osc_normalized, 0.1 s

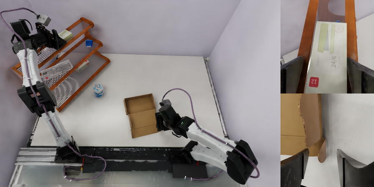R 173 -164 46, 52 23 -82, 28 -96 -10, 50. L 554 417 312, 84 -47 -29, -49 -87 1, 73. Camera -184 1 969, 52 -4 -85, 0 -100 5

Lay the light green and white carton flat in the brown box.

[0.000, 0.000, 0.000, 0.000, 0.000, 0.000, -0.15, 0.000, 0.000, -0.002, 0.000, 0.000, 0.000, -0.69]
